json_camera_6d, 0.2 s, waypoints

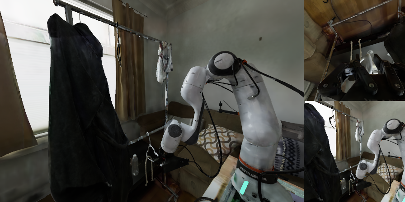R 61 423 676, -14 83 54, -93 8 -37, 39. Camera 862, 0 -98 -19
{"arm": {"position": [0.061, 0.423, 0.676], "rotation": [0.344, 0.555, -0.758, -0.928, 0.076, -0.365], "gripper": 0.039}}

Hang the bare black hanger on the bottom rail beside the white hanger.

{"arm": {"position": [0.068, 0.388, 0.651], "rotation": [0.345, 0.550, -0.760, -0.928, 0.077, -0.365], "gripper": 0.051}}
